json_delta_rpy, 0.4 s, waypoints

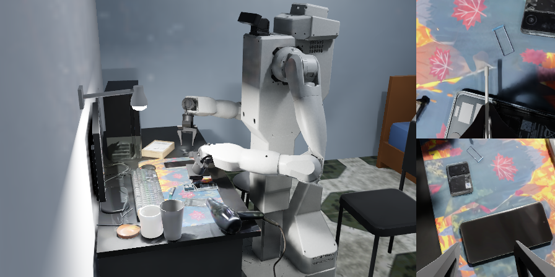R 387 -206 124, 19 46 -87, 93 -37 0, 55. L 439 43 32, 15 -52 -84, -99 -5 -15, 4. Camera 950 1706 879, -31 -89 -34, -94 33 0

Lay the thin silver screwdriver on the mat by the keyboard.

{"right": {"position": {"x": 0.0, "y": -0.1, "z": 0.0}, "grip": 0.62}, "left": {"position": {"x": 79.4, "y": -95.5, "z": 22.9}, "rotation": {"roll": -0.4, "pitch": -1.2, "yaw": -1.5}, "grip": 0.00}}
